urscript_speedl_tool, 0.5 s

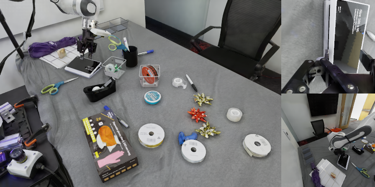R -355 562 947, -24 87 -44, -41 -50 -76, 62. Camera 615, -4 67 74, 100 6 0

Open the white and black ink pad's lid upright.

speedl(in_tool([-0.001, 0.002, 0.001, 0.00, 0.00, 0.00]), a=5)
rq_move(0)
